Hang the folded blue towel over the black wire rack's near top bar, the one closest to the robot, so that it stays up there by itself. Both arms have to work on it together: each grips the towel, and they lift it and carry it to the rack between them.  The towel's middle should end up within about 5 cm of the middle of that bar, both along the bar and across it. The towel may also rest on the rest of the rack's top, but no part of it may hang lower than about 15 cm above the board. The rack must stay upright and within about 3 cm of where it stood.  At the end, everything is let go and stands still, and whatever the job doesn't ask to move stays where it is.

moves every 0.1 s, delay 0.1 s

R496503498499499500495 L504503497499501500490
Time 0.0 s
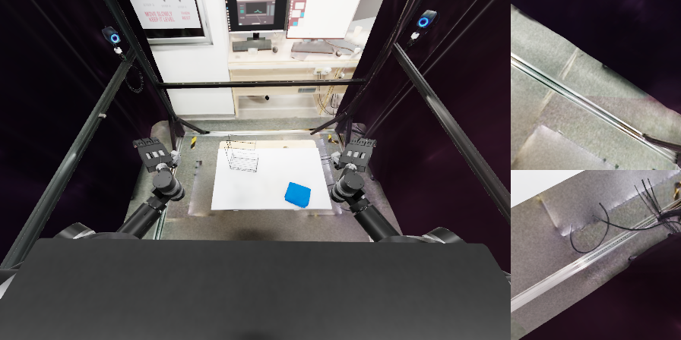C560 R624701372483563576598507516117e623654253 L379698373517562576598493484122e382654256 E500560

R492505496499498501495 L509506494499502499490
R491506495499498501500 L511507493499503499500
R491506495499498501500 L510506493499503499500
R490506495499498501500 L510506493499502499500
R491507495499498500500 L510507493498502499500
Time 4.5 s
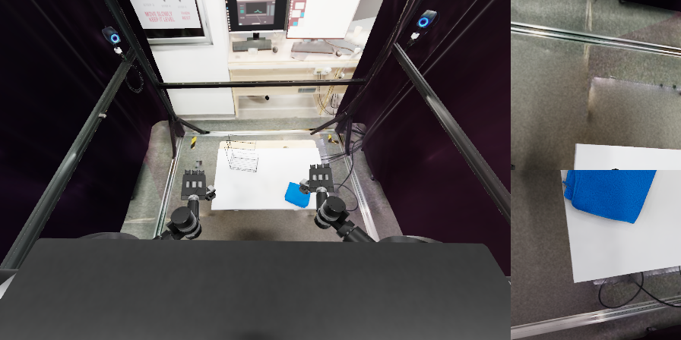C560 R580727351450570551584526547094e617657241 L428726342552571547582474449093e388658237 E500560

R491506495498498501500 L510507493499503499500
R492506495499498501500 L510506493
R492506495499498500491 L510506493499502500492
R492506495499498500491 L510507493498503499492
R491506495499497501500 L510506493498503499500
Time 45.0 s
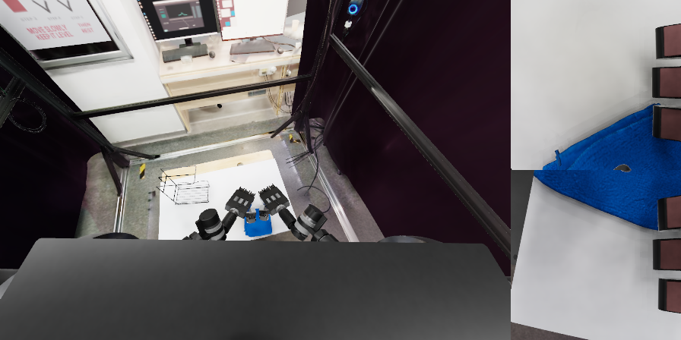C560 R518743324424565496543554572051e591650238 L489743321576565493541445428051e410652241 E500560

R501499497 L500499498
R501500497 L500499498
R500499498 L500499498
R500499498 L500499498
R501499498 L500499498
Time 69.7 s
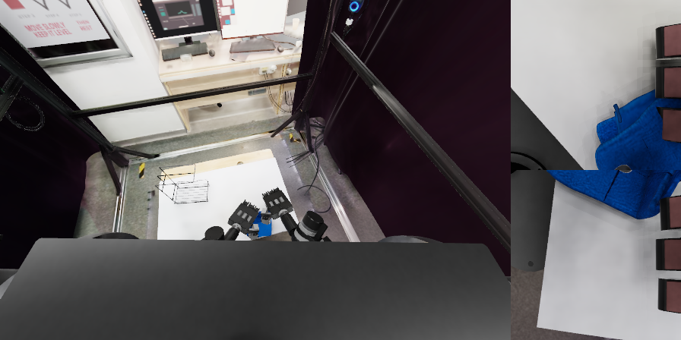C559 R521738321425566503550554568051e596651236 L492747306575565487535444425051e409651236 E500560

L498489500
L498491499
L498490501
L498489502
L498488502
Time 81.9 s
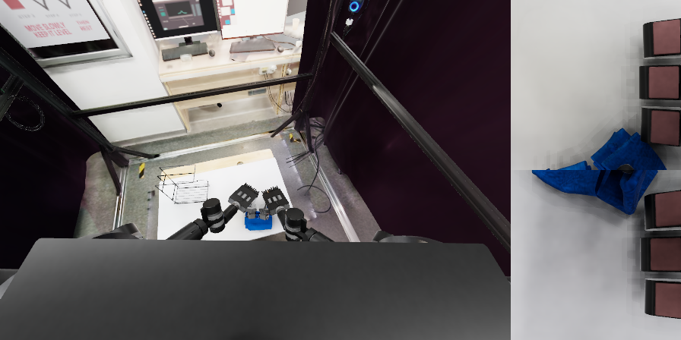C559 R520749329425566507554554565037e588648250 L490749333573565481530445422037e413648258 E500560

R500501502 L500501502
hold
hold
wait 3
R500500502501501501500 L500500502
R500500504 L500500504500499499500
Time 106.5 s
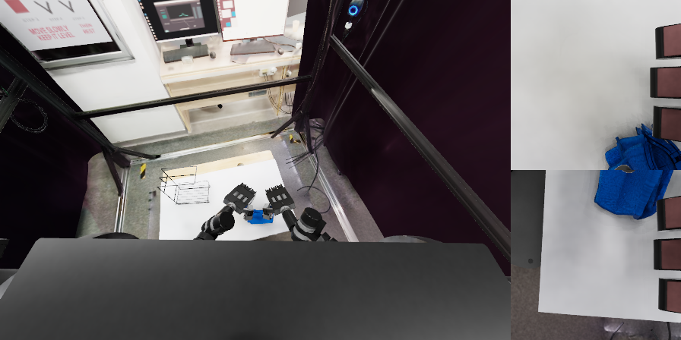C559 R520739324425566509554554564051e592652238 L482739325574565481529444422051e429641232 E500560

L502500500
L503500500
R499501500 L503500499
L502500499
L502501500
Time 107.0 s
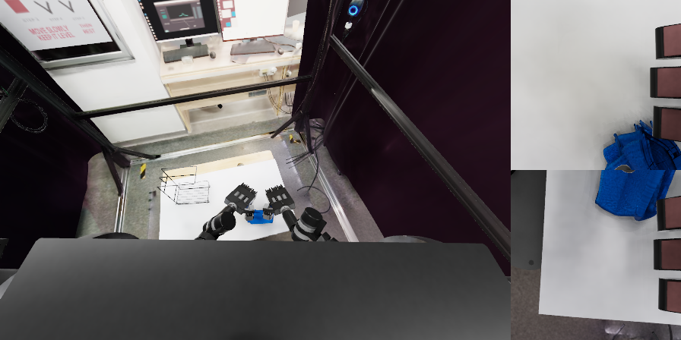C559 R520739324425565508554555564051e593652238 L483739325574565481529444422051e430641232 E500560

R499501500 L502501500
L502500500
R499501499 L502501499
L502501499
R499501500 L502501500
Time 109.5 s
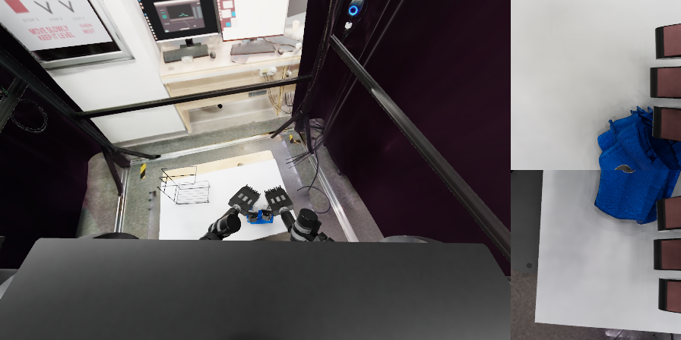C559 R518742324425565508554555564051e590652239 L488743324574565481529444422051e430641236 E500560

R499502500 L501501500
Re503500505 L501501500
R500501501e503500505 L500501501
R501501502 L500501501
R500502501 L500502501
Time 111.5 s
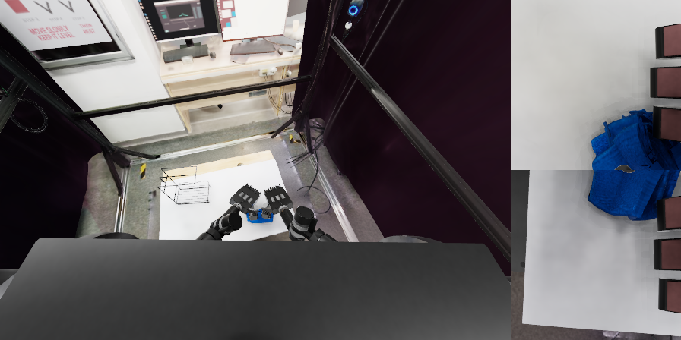C559 R518745327425565508554555564051e589651244 L488746327574565481529444422051e428642242 E500560

R500502502 L500501502
R500501502 L500501502
R500501501 L500501502
R500501501
R500502501e502500506 L500501502
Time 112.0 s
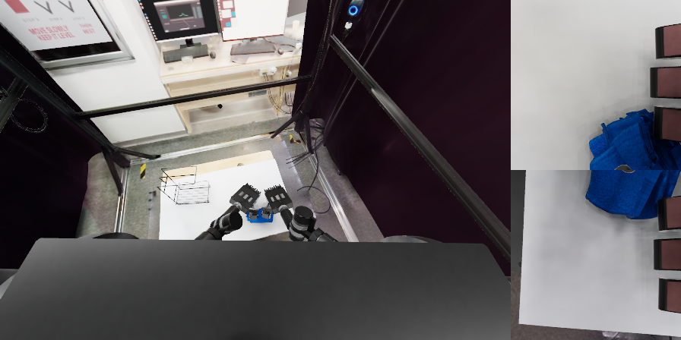C559 R518746328425565508554555564051e589651245 L489746328574565481529444422051e428642244 E500560

R500502501e502500506 L500502502
R500501502 L500501502
R500502502 L500501502
R500502502 L500502501
R500502501 L499502501
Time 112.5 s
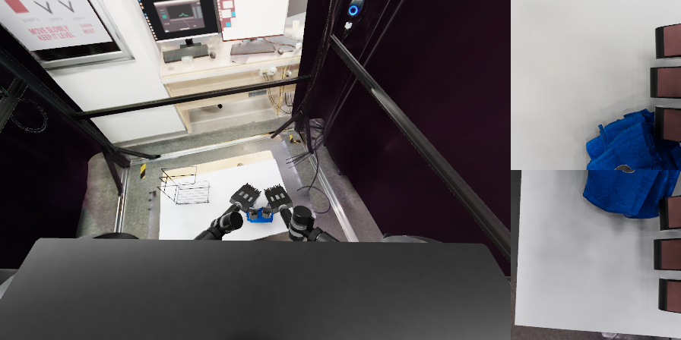C559 R518747328424565508554555564051e589651247 L489747329574565481529444422051e428642245 E500560

R500502501 L499501502
R500502502 L500501502
R500502502 L500502502
L500502502
R500502500
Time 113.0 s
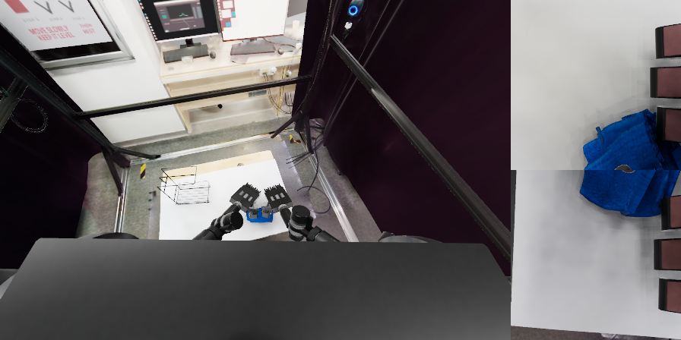C559 R518748329425565508554555564051e588650248 L489748330574565481529444422051e427643247 E500560

R500503501 L500502501
R500502501 L500502501
R500502501 L500502501
R500502501 L500502501
R500502501 L500502501
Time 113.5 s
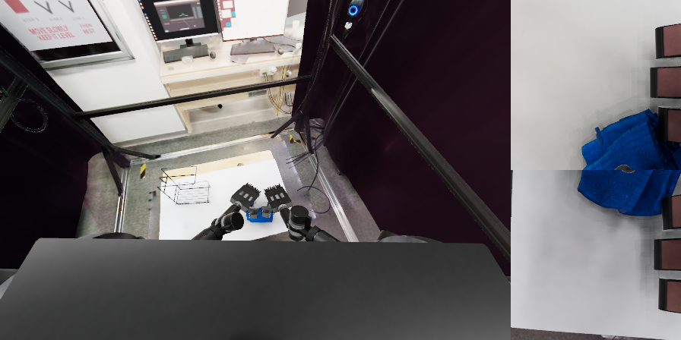C559 R518749330425565508554555564051e588650249 L489749330574565481529444422051e427643249 E500560

R500502501 L500502501
R500502501 L499501502
R500502500 L499501501e495502503
R500502500 L500502501
R500502501
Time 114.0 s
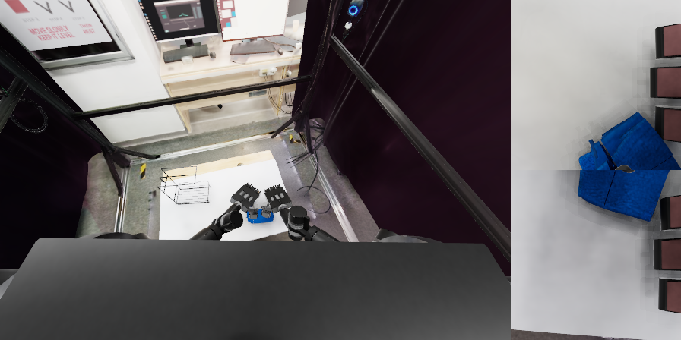C559 R518750330425565508554555564051e587650250 L488750331573565481529444422051e426643251 E500560

R500502501 L500501501
R500502500 L500502500
R500502500 L500502501
R500502500
R500502501 L500501501
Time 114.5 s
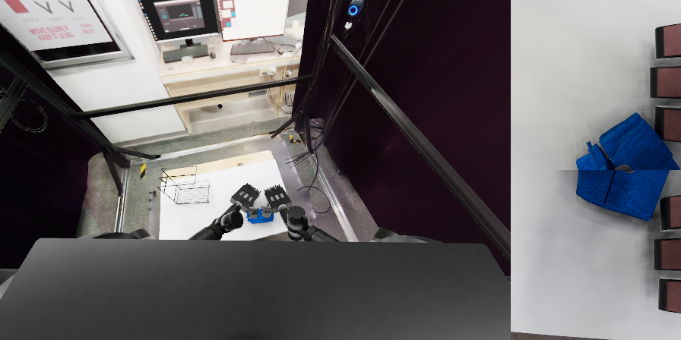C559 R518751330424565508554555564051e586649250 L488751331574565481529444422051e425643252 E500560

hold
R500502500 L500501501
R500502500 L500502500
R500502500 L500502500
L500501500
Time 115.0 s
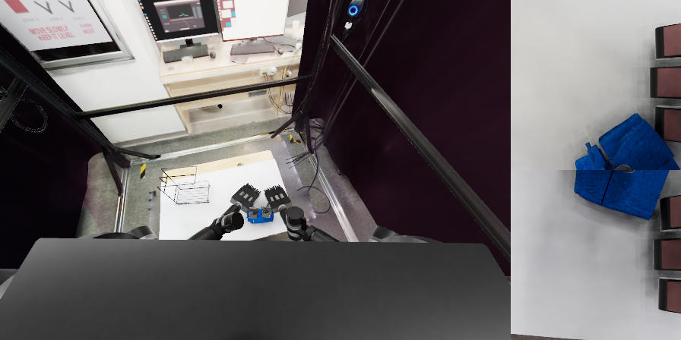C559 R518752330424565508554555564051e585649251 L489752331574565481529444422051e425643254 E500560

L500500501e495502501
Le495502501
hold
hold
hold
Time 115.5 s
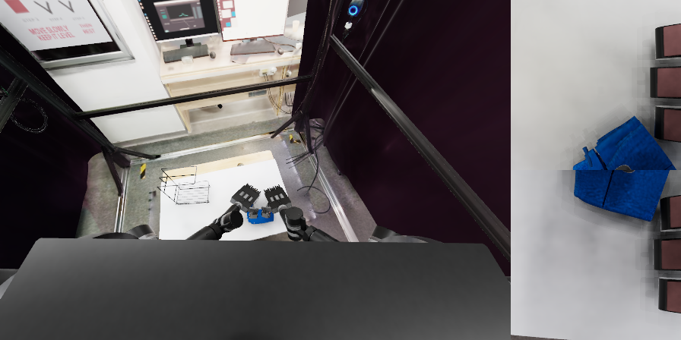C559 R518753330425565508554555564051e585649251 L489753331574565481529444422051e424643254 E500560

hold
hold
hold
hold
R506495503500499499500
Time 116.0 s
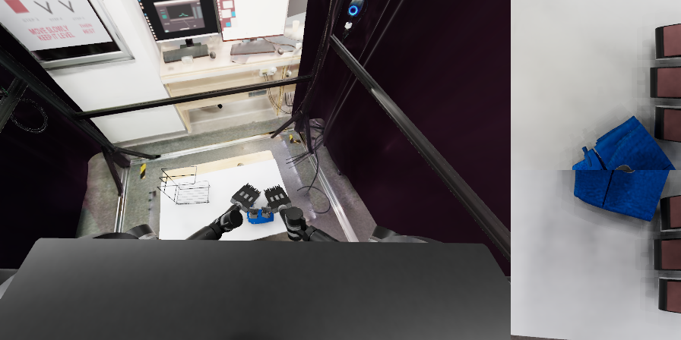C559 R518753330425565508554555564051e586649251 L489753331574565481529444422051e424643254 E500560

R511491505
R515489505
R517488504
R510493502
R503499500
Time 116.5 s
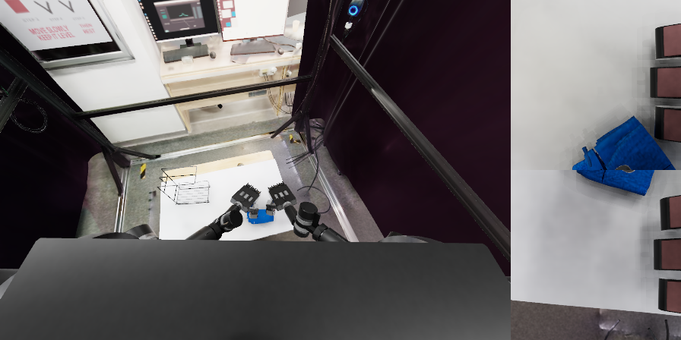C559 R525748332425566507554554565051e593651248 L489753331574565481529444422051e424643254 E500560

hold
hold
R498497495 L499500500
R497495489
R497495487 L499500501500499500500
R496497488
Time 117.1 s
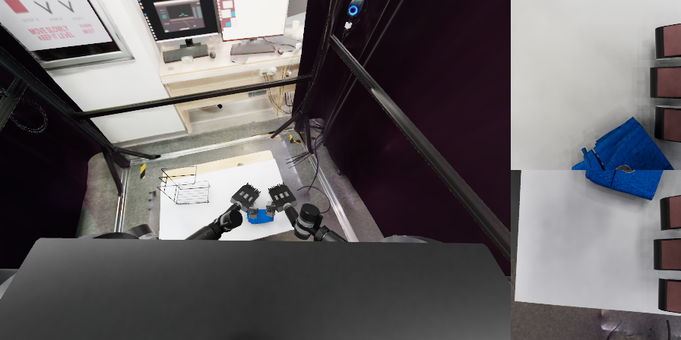C559 R524746329425566507554554565051e594652245 L488753331574565482530444422051e424643254 E500560

R495499488
R495500487 L500500500
R495500487 L500501501
R495499487
R495499488
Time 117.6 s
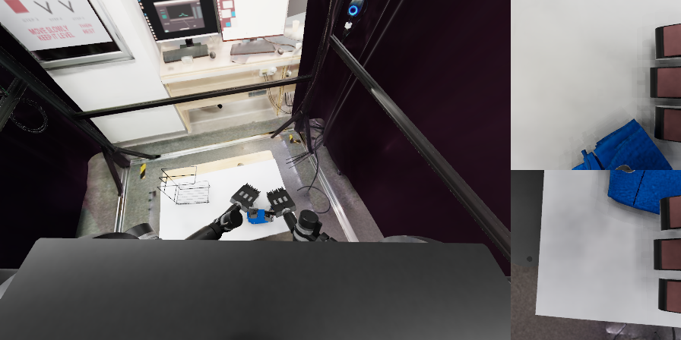C559 R522746323425566507554554564051e594652240 L488753332574565482530444423051e424643255 E500560

R494501489
R494503490
R495503491 L500501500
R495502492
R495502492
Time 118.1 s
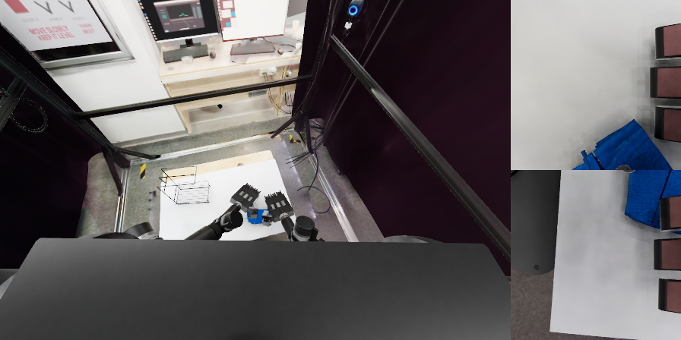C559 R519746318425566507554554564051e592652237 L488753332574565482530444423051e424643255 E500560

R496502493
R496501494 Le495502502
R497502495 L500501500e495502503
R497504496
R497504497 L501500500
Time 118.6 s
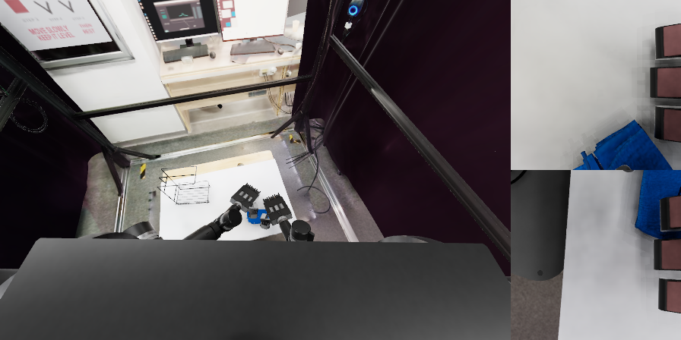C559 R516748314425566507554554564051e590652236 L488753332574565482530444423051e423644256 E500560

R497502497 L501501500
R498502497
R498502498
R498502498
R498502498 L500501500
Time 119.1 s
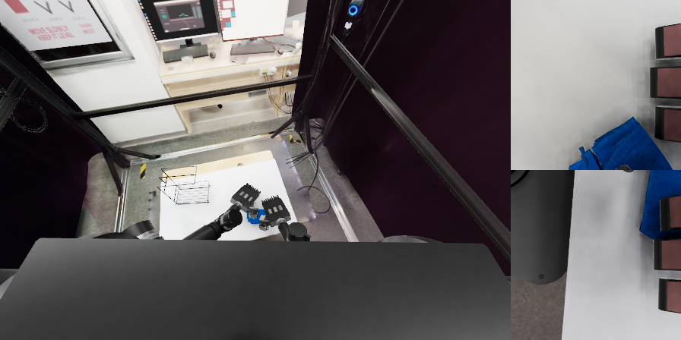C559 R515749313425566507554554564051e588652236 L489754332574565482530444422051e423644256 E500560

hold
R500501500
R500502500 L501501500
R499502500 L501501499
R499502499 Le495502501
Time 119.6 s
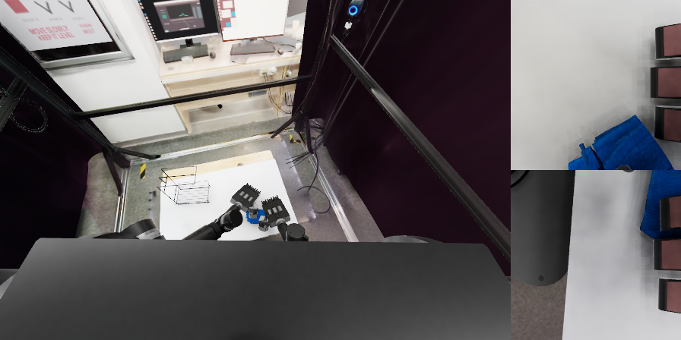C559 R515750312425566507554554564051e587651237 L489754332574565482530444422051e423643257 E500560

R499502499
R499502500
Re495499496 L499501500
R500501500e495499495
R500503499
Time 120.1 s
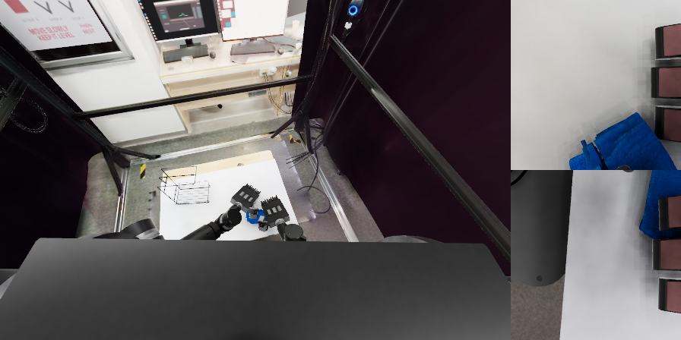C559 R514751313425566507554554565051e585651237 L489754331574565482530444423051e422644257 E500560

R500503499 L500501500
R500502499
hold
hold
hold
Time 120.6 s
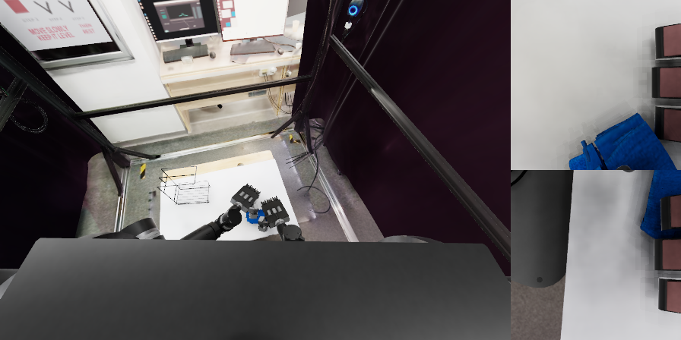C559 R514752312425566507554554565051e585651237 L488754332574565482530444422051e422644257 E500560

hold
hold
R501501500501501501500 L500500497
L500501495
L500501495
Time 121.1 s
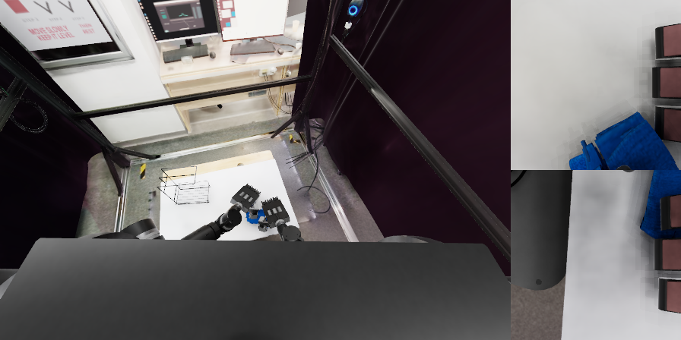C559 R514752312424565509554554564051e585651237 L489754331574565482530445422051e422644257 E500560

L500499495
L500497495
L499495495
L499493494
R500501499 L499492494
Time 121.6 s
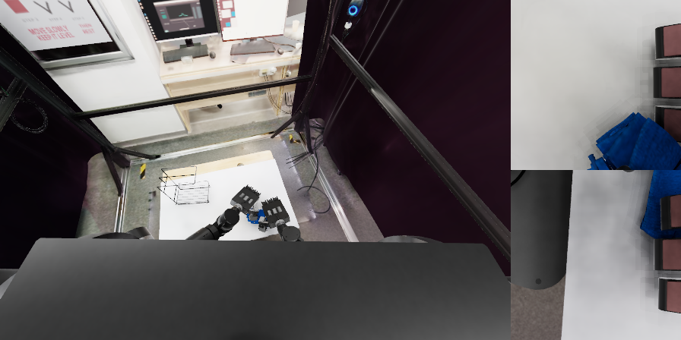C559 R514752312424565509554554565051e585651237 L488753329573565482530445422051e421645252 E500560

L499495496
R500500499 L499496495
R500500498 L500495495
L500495496
L500495496
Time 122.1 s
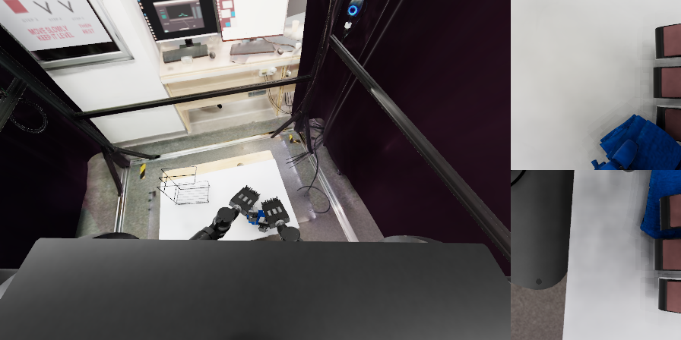C559 R514753312425565509554554565051e584651237 L488750326574565482530445422051e423645245 E500560

R500500499 L500496496
R500500498 L500496496
L500496496
L500497496
L500498497
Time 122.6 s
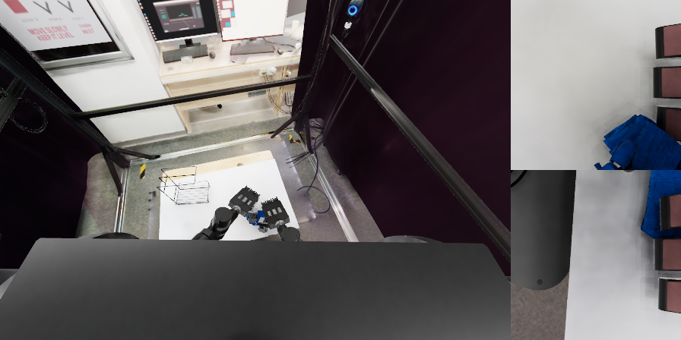C559 R514753311425565509554554565051e584651236 L487748324574565482530445422051e425644240 E500560

R501500499e497499495 L500498497
Re497499495 L500497497
L500498498
R500501499 L501499498
L501499498
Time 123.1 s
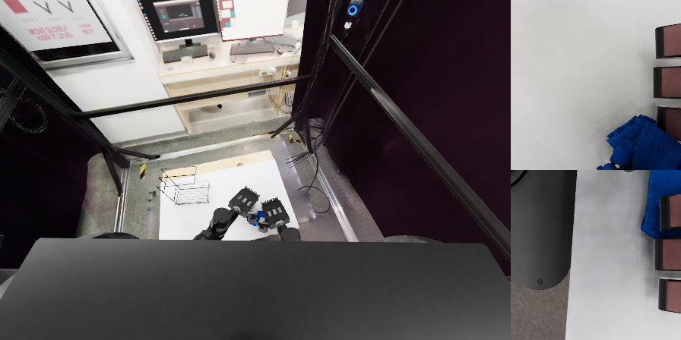C559 R514753311424565509554554565051e584651235 L487746323574565482530444422051e427643237 E500560

R500500499 L500499498
L500498498
R500500499 L500498498
R500500499 L500499497
R500500498 L501499497
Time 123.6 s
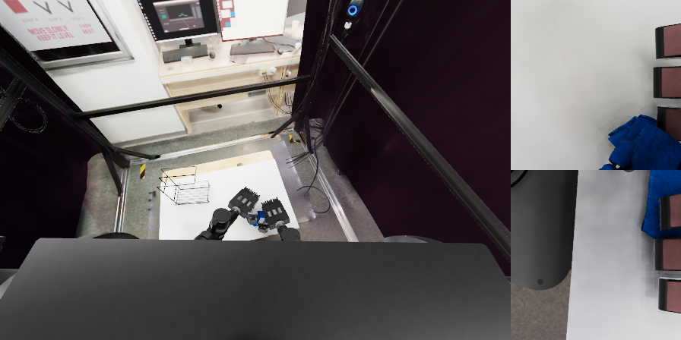C559 R514753311425565509554554565051e584651235 L487746322574565482530444422051e427643236 E500560

L501498498
L500498498
L500499498
R500501499 L500499498
hold
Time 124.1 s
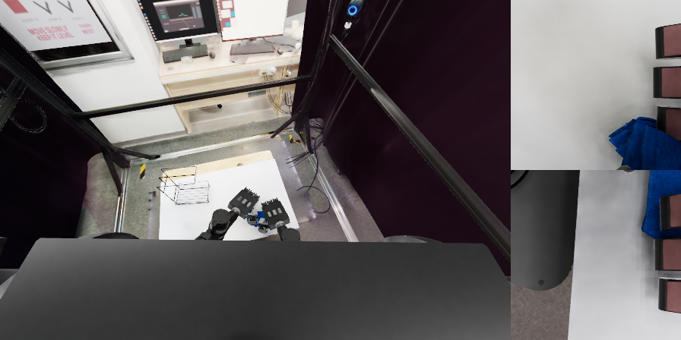C559 R514753311424565509554554565051e584651235 L487745321574565482530444422051e428642234 E500560

hold
hold
hold
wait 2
L501501502500501500500
L502503505
